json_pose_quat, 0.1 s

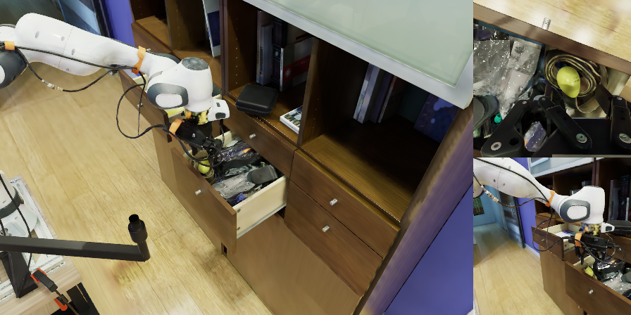R 574 -311 229, 2 1 -100, -29 96 0, 63. Camera 102 -1038 1056, 47 55 -69, 76 -64 0
{"arm": {"position": [0.574, -0.311, 0.229], "rotation": [0.009, -0.146, 0.989, 0.003], "gripper": 0.063}}

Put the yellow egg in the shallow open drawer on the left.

{"arm": {"position": [0.575, -0.312, 0.190], "rotation": [0.015, -0.148, 0.989, -0.003]}}
